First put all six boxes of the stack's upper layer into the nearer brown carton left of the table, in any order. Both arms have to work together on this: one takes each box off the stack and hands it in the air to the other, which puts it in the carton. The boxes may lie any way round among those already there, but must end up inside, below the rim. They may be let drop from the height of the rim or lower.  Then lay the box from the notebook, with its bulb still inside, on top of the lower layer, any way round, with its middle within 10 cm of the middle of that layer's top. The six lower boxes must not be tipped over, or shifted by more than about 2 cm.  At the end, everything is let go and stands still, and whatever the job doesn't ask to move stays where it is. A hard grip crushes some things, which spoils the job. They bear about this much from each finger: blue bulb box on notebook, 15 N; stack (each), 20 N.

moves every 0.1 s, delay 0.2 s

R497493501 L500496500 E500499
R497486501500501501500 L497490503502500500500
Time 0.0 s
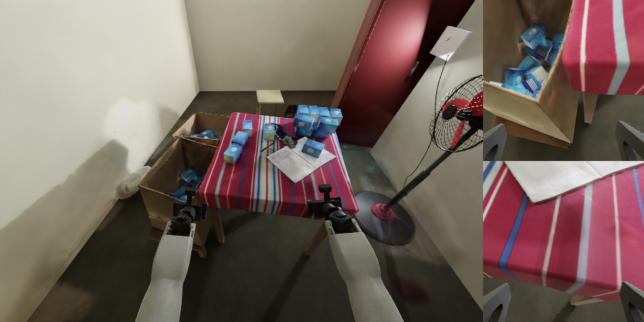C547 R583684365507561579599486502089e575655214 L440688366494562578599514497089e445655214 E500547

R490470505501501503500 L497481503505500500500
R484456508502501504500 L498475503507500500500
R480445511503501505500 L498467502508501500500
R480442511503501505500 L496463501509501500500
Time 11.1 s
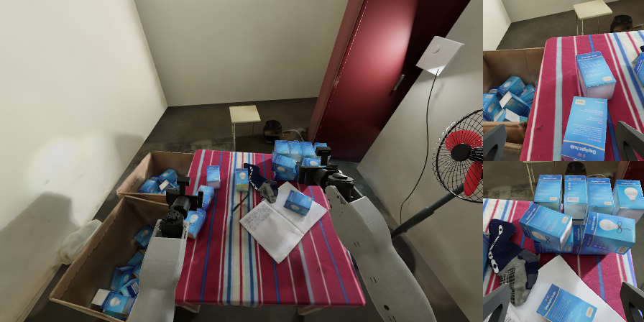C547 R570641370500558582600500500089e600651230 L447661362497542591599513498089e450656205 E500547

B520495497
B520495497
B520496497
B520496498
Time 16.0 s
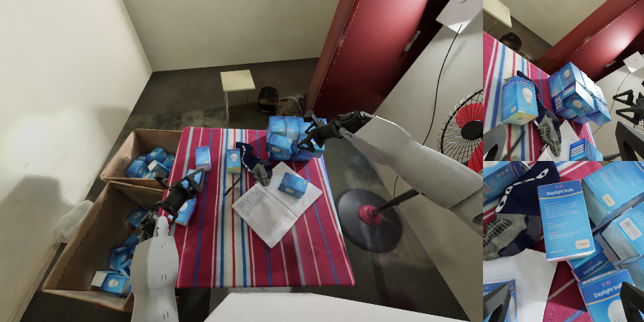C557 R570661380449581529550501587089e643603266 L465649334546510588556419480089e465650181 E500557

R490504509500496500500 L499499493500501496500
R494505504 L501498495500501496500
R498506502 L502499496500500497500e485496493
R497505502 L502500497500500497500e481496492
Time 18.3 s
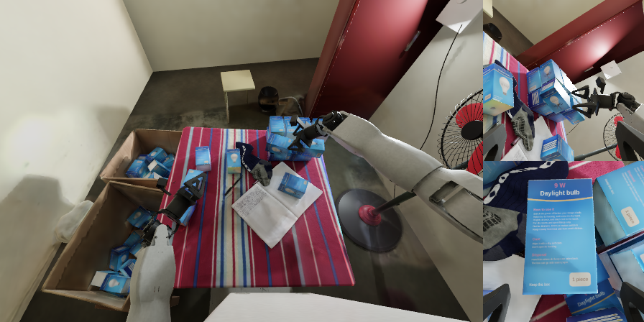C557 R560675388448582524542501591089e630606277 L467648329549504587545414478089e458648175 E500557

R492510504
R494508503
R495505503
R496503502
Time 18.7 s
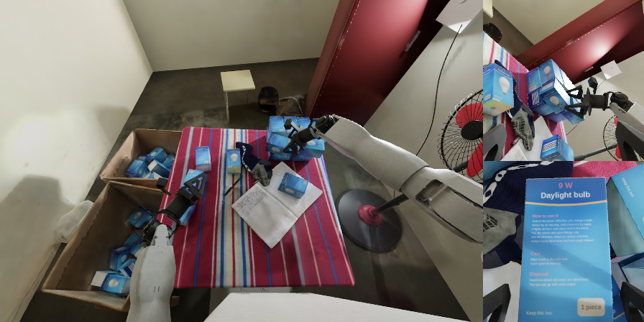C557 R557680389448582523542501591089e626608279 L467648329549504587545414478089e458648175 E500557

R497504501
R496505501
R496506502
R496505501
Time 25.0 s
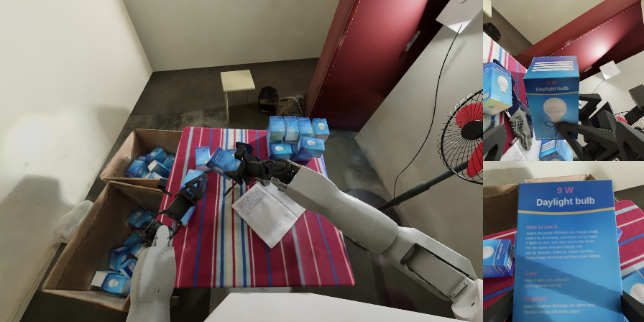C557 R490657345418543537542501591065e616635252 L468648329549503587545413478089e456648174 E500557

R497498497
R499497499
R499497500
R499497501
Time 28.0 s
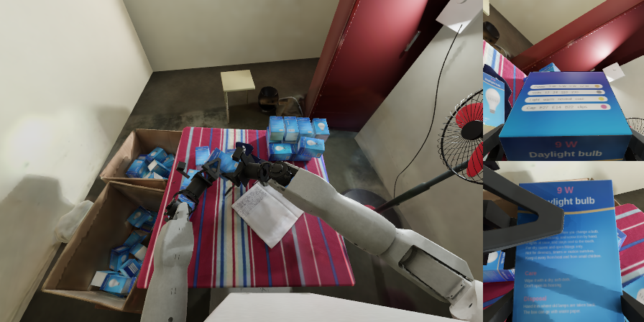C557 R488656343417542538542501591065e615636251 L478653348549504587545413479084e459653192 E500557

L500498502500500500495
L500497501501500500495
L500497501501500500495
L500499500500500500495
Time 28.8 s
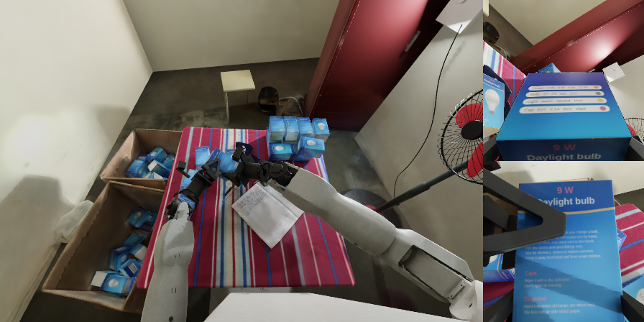C557 R488656343417542538542501591065e615636251 L478653348549504587545413479069e459653192 E500557

hold
hold
hold
hold
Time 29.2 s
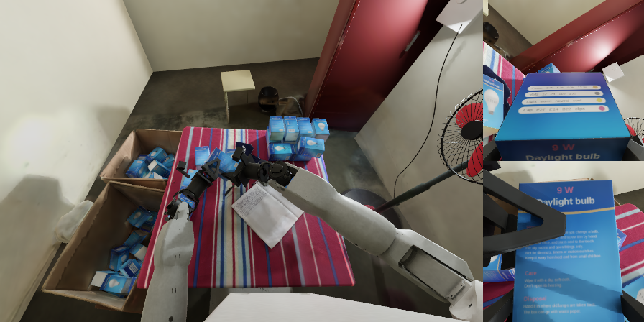C557 R488656343417542538542501591065e615636251 L478653348549503587545413478067e459653192 E500557

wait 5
R500499499500500500524 L500499500500500500495
R500499500500500500524 L500499500500500500508
R500499500500500500515
hold
hold
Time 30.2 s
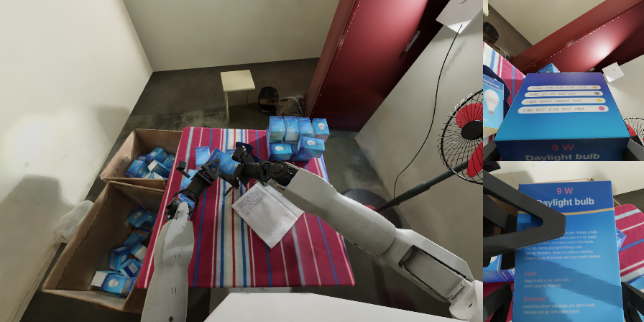C557 R488656343417542538542501591087e615636251 L478653348549503587545413478066e459653192 E500557

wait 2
R504497498 L496499502
R508496497 L491499504
R517492494 L482499508
R525491491 L472498511
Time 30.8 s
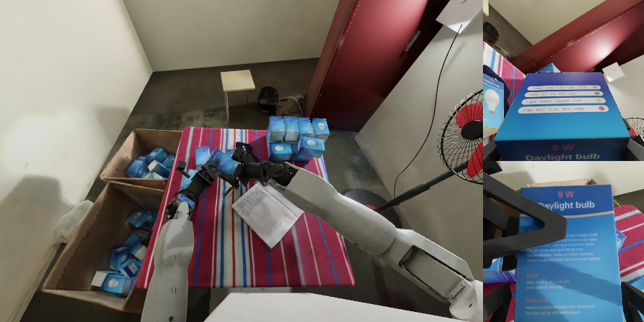C557 R488654343417541538541500591087e617635251 L478654349549504587545413479066e458653193 E500557

R531492492499500498500 L464499507498498503500
R533495495 L462501502496496505500
R527497498499499498500 L472500499497496503500
R527501503499499498500 L474502494496496504500
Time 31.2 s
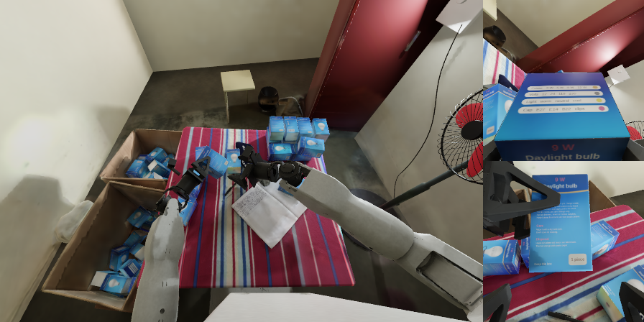C557 R498651341417542538542500591087e624632248 L465655352546509588549414483066e454653195 E500557

R528502507499499497500 L469504491494494505500
R530502508499499497500 L466505488494494506500
R521501507 L477504491496496504500
R523501511500500498500 L479504491495496505500
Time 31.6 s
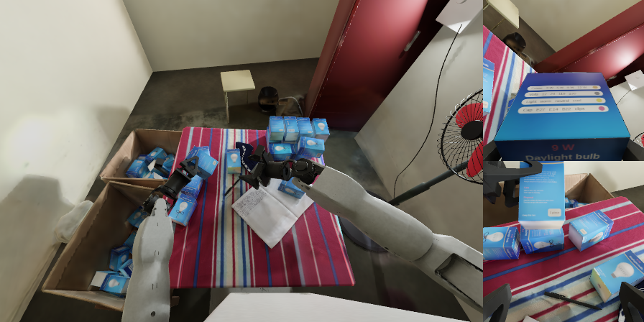C557 R508652341417544535539501592088e631628247 L452655350538516591555417492066e452653194 E500557

R526502511500498498500 L473505490494495506500
R531503512499498497500e512490499 L466504488494493506500
R525504511500500497500e508493498 L477504491496495504500
R523503510500500497500 L480504491496496504500e488496492
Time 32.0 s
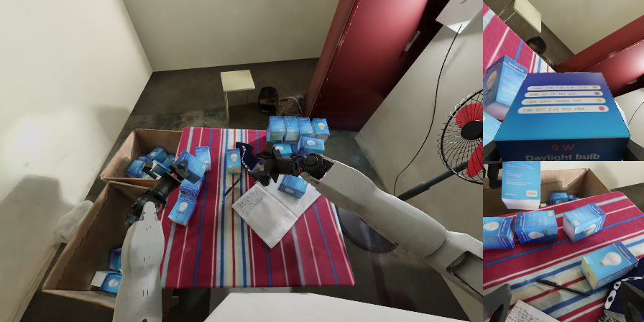C557 R517652345417546532537501593088e635625247 L441658347529526592561421503066e450652192 E500557

R525506508499499497500 L474505490495495506500e485495492
R530505510499499497500 L464506488493494507500
R525504511 L475503491496496505500
R524501511500500498500 L478502492496496504500
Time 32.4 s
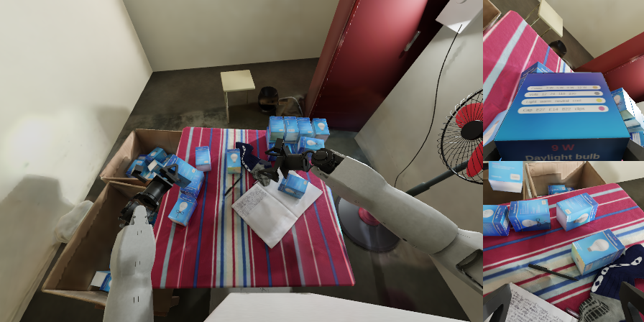C557 R526654348419549531536500593088e638622247 L430661344520535592567427513066e447651189 E500557

R526501511499498498500 L474504490495495505500
R531502513499498497500 L465506488493493507500e485495493
R525502511500500497500 L476504491495495505500e484494493
R524502510500500497500 L478502492496496505500
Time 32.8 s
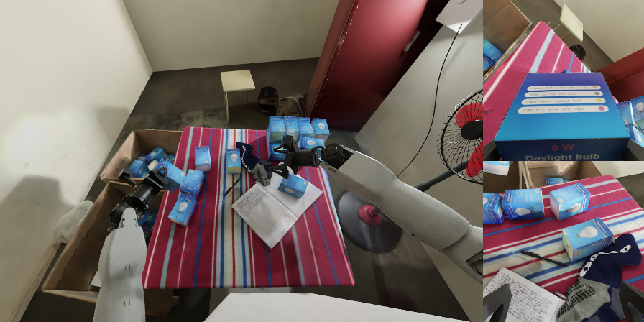C557 R535655352419551529534500594088e642618247 L420663340510543590570433524066e444650188 E500557

R525501510499499498500 L471503491495495506500
R531502513499499497500 L463505489494493507500
R524502511 L477504492496496504500
R524502511500500497500e503496500 L477504492495496504500
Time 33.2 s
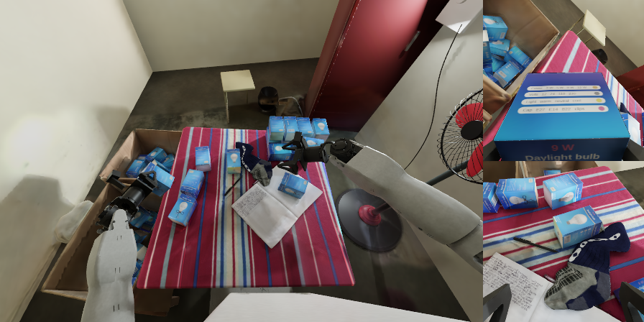C557 R544655355420554527533501594088e644615248 L409664338500549587573440533066e439649186 E500557

R526502511500498497500e502496501 L471506489494494506500e484494496
R529503511499498498500 L464506488493493507500e482493495
R521503509 L474502491496496505500
R522502510500500498500 L476502492496496505500
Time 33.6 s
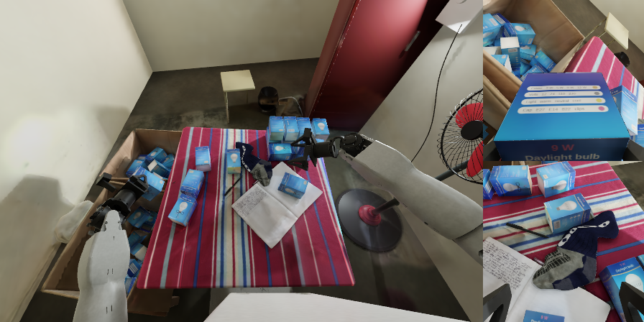C557 R554656359421556525531500595088e646613249 L398667334490555583574449543066e436648186 E500557

R526502510500499497500 L471504491494494506500
R532503513499499496500 L465507488493493507500
R524501510 L475504492496496504500e486494498
R524500511500500498500 L476504493496496505500e484493498
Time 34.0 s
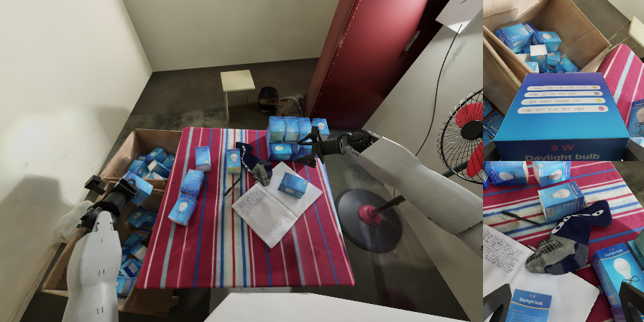C557 R563658363423559524529500596088e647611250 L387670330480560577574458553066e432647185 E500557

R527501511500498498500 L470505491494494506500
R533503513499499497500 L467508489493493506500
R535502516499499496500 L474518491493495504500
R536501516500499496500 L479524494493496502500
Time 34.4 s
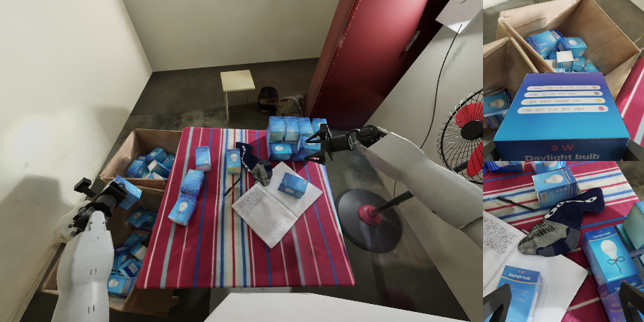C557 R573659366424561522528500596088e648608252 L376673327470564570572467561066e428646186 E500557

R533501515500499497500 L483524495494496501500
R530501513499499498500 L490526499495497499500
R530503513499499497500 L497532500495498498500e496499508
R531502514500499497500 L498536501495498497500e496500509
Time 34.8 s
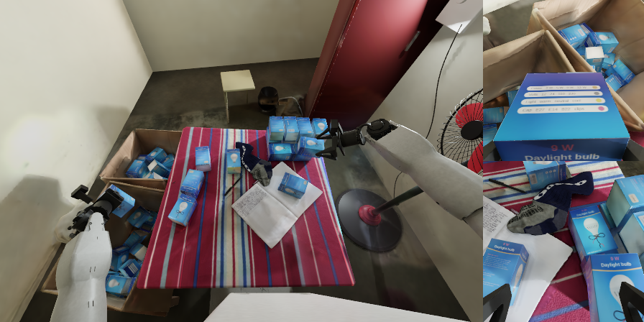C557 R586660371426564519525500597088e648606256 L369684324465570563569474568066e426646188 E500557

R518500509 L497521500497499498500
R518500510500499498500 L496520501498499498500
R523502510499498497500 L496526501497498498500
R530503514499499497500e490499513 L495535500495497497500
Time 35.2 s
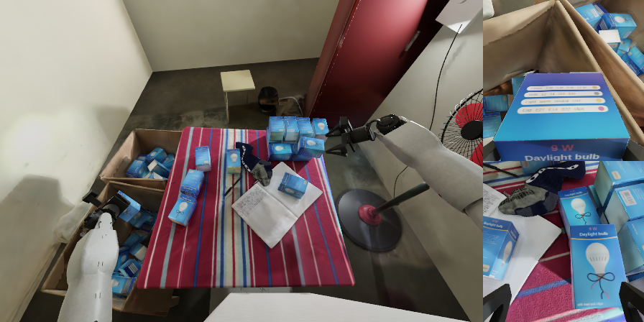C557 R596661375428567518524500597088e646604259 L369695323466574558567476570066e426646191 E500557

R520499511e493500508 L500523501497499498500
R513502509500500499500 L499521501497499498500
R512506508 L498527501497498498500
R515508510499499498500 L497535501496498497500
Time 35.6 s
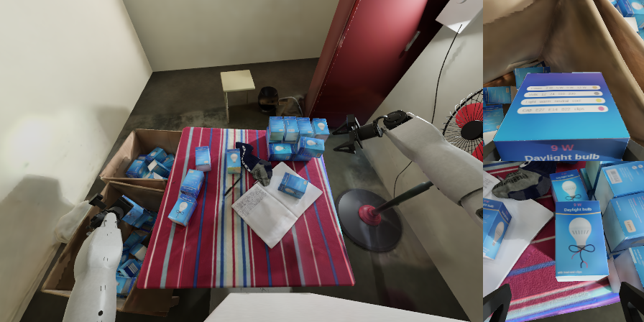C557 R605662379429569516523500597088e644604263 L368707323467579553565478573066e426647195 E500557

R511503508 L499523501497499498500
R502503507 L498517501497499498500
R498506505 L498517502498499499500
R496508504 L497518502498499499500
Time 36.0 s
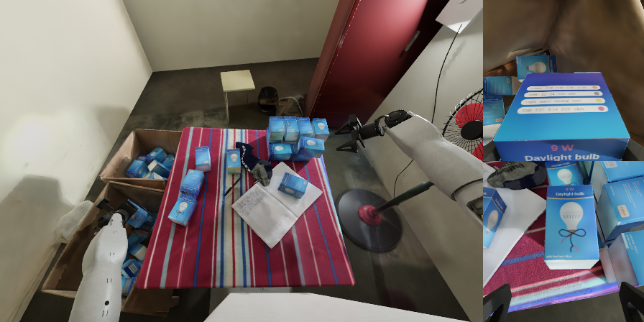C557 R609665382431570516522500598088e641604267 L367718322469582548562480575066e426648200 E500557

R497507502499499499500 L499516501498499499500
R499505502 L498511501498499499500
R499502503 L498507502
R498502502 L499506502499500499500
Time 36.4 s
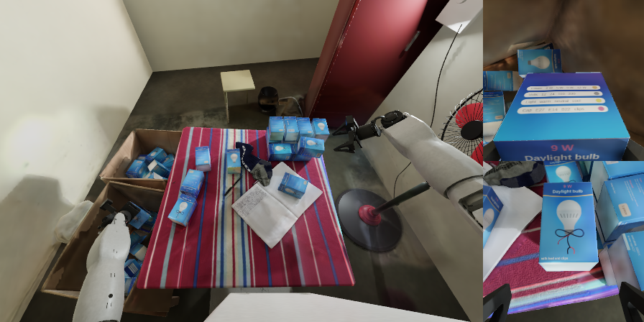C557 R608668382431571514521501598088e639605269 L367726322470585544561481577066e426648203 E500557

R497503501 L499505502
R496504501 L498505502
R495504501 L499505501499500500500
R496504501 L499506501
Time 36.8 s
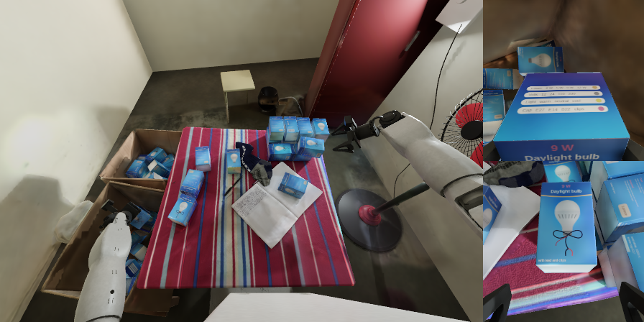C557 R607669383431571514521501598088e638605270 L367728322471585543560481578066e426648205 E500557

R498502500 L499502502
L499499502
L499498501
L499498501
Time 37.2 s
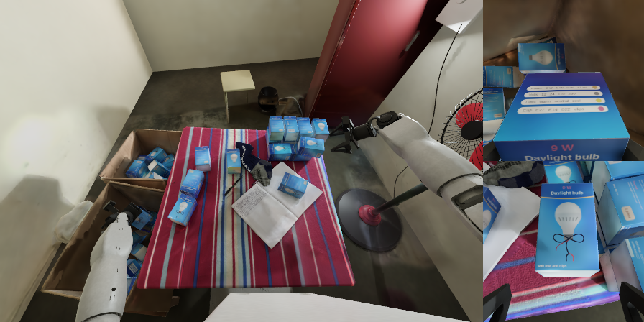C557 R606670383431571514521501598088e637606270 L367731322471586542560482578066e426648206 E500557

L499497501
L499498501
L499498501
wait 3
R496502501 L501499500500500499524
R492505502 L500499500500500499524
R484513504500501500500 L500499500500500500515
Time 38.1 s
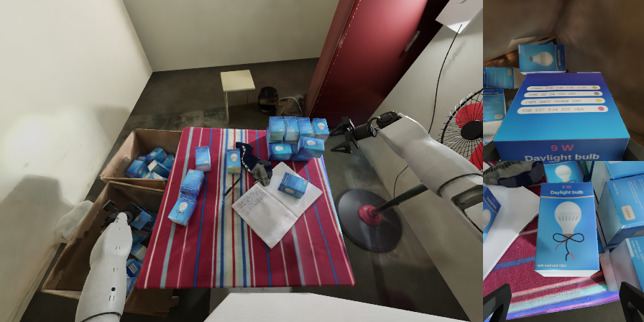C557 R606670383431571514521501598088e636606271 L366730322471586542560482578075e426648206 E500557

R477518505
R481514503
R483512502
R487511503
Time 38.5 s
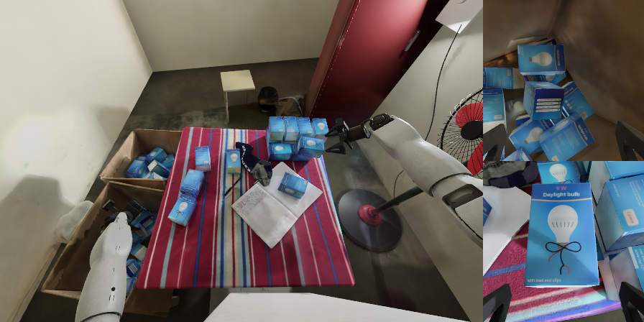C557 R600676385431571515522501598088e633608272 L366730322471586542560482578089e426648206 E500557

R490510502
R491508502
R491507501
R493505501
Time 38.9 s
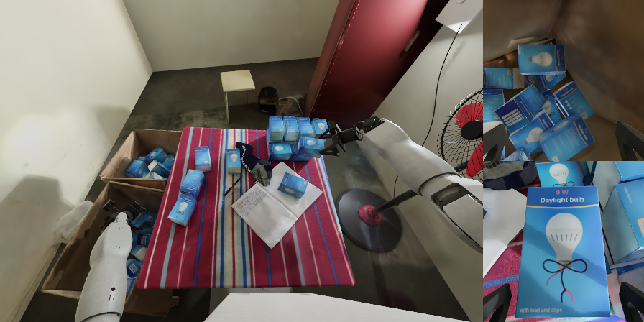C557 R596679386431571515522500598088e630610274 L366730322471586542560482578089e426648206 E500557

R494503501
R495503501
R495505501
R493505501
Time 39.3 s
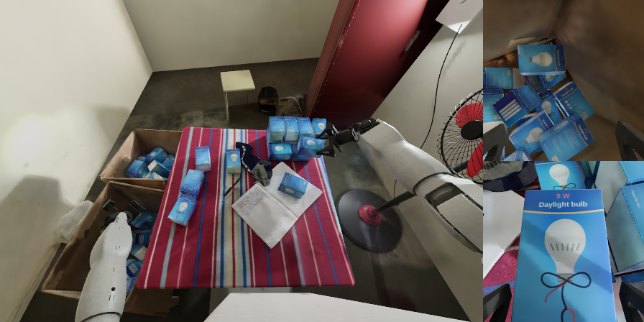C557 R594681387431571515522501598088e628611275 L366730322471586542560482578089e426648206 E500557

R495503501
R496500501501500501495
R499499500501500501495
R500499500500500500495
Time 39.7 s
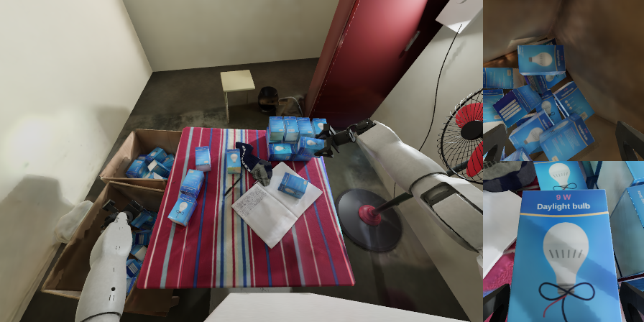C557 R592683387431571515522500598087e627611275 L366730322471586542560482578089e426648206 E500557

R500500499499500500495
R500499500500500500495
R500499500500500500495
R500499500500500500495
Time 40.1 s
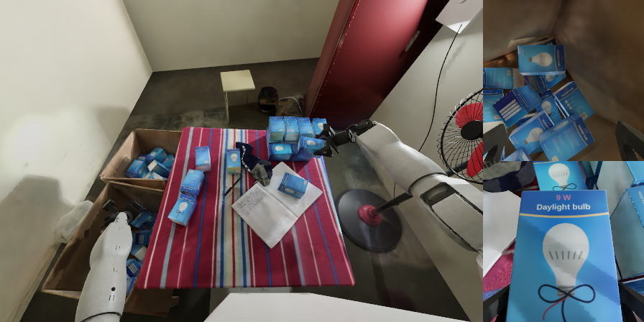C557 R592683387431571515522500598078e627611275 L366730322471586542560482578089e426648206 E500557

R500499500500500500495
R500499500500500500495
R500499500500500500495
R500499500500500500495
